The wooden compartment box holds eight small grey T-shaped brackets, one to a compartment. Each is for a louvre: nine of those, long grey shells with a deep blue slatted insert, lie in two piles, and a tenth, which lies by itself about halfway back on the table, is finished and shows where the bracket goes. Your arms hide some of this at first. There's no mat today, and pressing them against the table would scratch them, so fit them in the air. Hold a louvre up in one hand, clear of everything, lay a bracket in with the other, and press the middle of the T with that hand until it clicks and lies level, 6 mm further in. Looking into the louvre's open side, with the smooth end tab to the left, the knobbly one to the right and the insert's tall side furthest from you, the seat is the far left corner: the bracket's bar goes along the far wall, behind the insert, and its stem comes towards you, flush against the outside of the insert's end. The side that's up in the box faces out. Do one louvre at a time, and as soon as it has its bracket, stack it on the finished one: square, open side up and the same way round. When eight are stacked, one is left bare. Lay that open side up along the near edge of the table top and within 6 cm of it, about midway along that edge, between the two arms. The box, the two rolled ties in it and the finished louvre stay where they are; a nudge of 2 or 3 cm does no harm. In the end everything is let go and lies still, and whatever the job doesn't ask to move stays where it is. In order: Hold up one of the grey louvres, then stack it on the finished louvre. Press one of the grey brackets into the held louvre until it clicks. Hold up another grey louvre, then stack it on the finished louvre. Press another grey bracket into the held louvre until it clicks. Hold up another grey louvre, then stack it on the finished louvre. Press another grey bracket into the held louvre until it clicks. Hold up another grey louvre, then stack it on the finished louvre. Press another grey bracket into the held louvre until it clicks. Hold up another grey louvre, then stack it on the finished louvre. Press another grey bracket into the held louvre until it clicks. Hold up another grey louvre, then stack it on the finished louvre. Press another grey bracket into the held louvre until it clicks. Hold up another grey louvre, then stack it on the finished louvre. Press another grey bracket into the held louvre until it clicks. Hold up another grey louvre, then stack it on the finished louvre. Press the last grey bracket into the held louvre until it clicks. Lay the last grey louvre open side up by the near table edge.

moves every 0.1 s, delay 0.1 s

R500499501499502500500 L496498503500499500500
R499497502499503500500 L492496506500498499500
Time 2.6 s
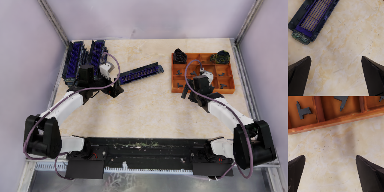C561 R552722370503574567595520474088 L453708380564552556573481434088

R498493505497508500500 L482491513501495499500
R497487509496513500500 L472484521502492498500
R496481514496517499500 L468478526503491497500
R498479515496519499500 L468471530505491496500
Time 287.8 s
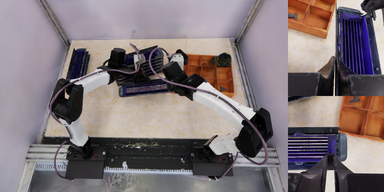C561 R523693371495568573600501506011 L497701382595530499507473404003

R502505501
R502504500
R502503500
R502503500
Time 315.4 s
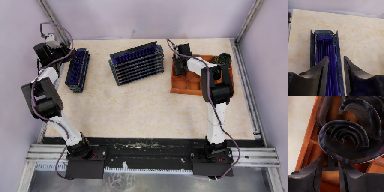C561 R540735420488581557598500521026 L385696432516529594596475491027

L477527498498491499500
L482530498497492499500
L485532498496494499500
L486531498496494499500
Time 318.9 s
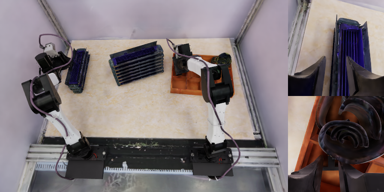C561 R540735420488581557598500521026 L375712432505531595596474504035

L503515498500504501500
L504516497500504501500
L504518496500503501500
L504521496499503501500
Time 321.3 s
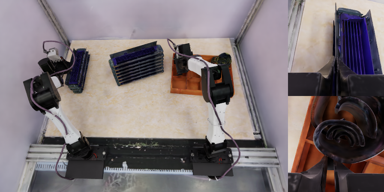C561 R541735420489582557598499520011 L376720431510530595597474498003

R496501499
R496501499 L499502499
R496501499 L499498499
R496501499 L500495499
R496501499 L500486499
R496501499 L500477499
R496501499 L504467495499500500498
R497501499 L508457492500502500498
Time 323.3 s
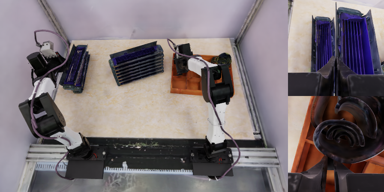C561 R541735420489582557598499520011 L388691412517533593596474492003

R498500499 L535462473504512500498
R498501499 L531463479504511500498
R497498499 L532462478505512500498
R497496499 L534466476504512499498
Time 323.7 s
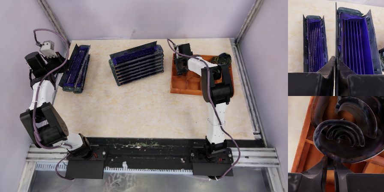C561 R541735420489582557598499520011 L395683405522532592596474486003

R498493499 L537463472504514499498
R498493499 L532465478505512500498
R498486499502499501500 L534466476505514500498
R498479499504499501500 L535469475504515500498
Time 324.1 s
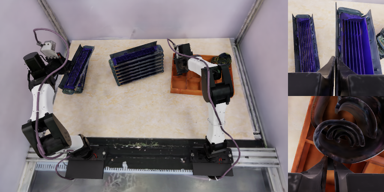C561 R541735420489582557598499520011 L401678399528532590594474480003

R498471499505499502505 L540467470504517499498
R498472499505499502500 L534468476505515499498
R497458501507499502500 L536467475506517500498
R497444504509500503500 L538469473506519500498
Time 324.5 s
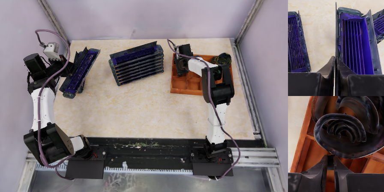C561 R541735418489582556598499521011 L409675391537533587592473471003

R497433506512500503500 L542469470505521500498
R496421511515500504500 L546469467506524499498
R495427516516500504500 L536470475507519499498
R495424517516500504500 L537475474507521499498
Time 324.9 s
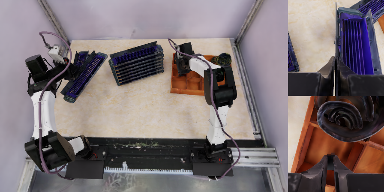C561 R542730415489583554598500521011 L418673384549534580587472459003

R495427519516500504500 L535478476506520499498
R489425516516499504500 L542485473506523499498
R489428517517499504500 L534484479506519498498
R484426514517499504500 L537489477505521498498
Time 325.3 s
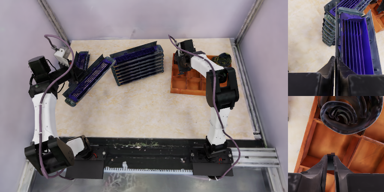C561 R542723414488583554598500521011 L427672378562533571579473444003

R483430514516499504500 L532494479504519498498
R472431507516497504500 L535504481503520497498
R462431500517496505500 L536511483502520497497
R468436502516497505500 L528506487502515497498
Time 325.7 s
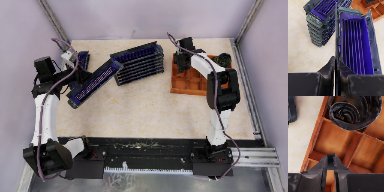C561 R539719412487583555597500524011 L433674375570533564572473435003

R467437499516498505500 L527504491505515497498
R469444494514499504500 L524505497506514497498
R464448489514499504500 L527512499506515497498
R457448484514498504500 L528516501505515497498
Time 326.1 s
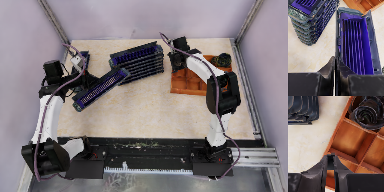C561 R528713408482581556595500531011 L440682372577534555564472428003

R467450491514499505500 L522508503506512497498
R469449493514500505500 L519508506506511496498
R470450493513501505500 L518509508507510496498
R464450489513500505500 L521515510506510496498
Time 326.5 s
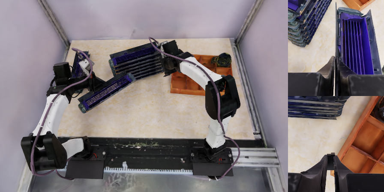C561 R518710402479580557593499536011 L444689373580535550559471425003

R467451491513499506500 L519510507506510496498
R466448492513499507500 L517506509506509497498
R467446492513500508500 L515505511507507497498
R463445490514500508500 L517510511506508496498
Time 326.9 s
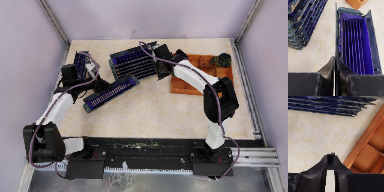C561 R508709395477580555591498541011 L448697376582534545555471422003

R465444493514500508500 L515508508505507496498
R463441494515500509500 L512505509505506497498
R463438495515501510500 L512501509506505497498
R458436493515501511500 L513503510506505497498
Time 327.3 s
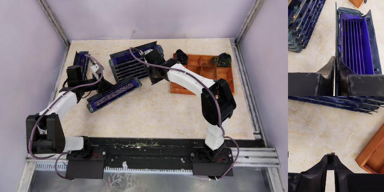C561 R500708388475581554589497546011 L450703377584534543553472420003

R464439496514501511500 L511503507504505497498
R466445496513501511500 L510502507503504497498
R471452498512502510500 L509499507504504497498
R471455498512502510500 L510500507504504497498
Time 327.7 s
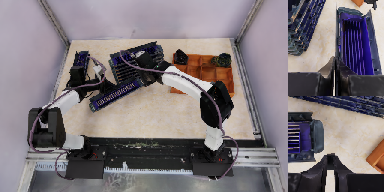C561 R491704383472579555587497550011 L452707379584533542551472419003

R472462501512502510500 L509499505503504497498
R478467506512503511500 L508497503503503497498
R483472511511504510500 L507494503503503497498
R485475512511505510500 L507494502503503497498
